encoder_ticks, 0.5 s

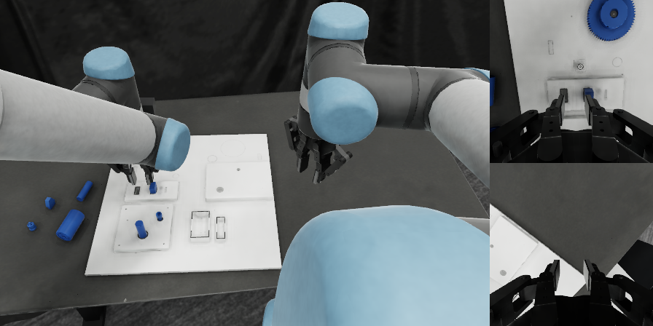R joints -193 -110 133 -113 -90 43, 339 -191 177, 0 0 -100, -83 -56 0, 30. L joints -209 -77 124 -137 -90 -22, 468 142 61, 0 0 -100, -13 -99 0, 26. Camera -130 2 726, 67 -10 -74, -15 -99 0
-150,799,3560,762,1026,2537,30,-332,1167,3460,494,1022,1798,26

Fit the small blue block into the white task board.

-149,799,3559,761,1026,2538,30,-102,1164,3476,480,1024,2155,26
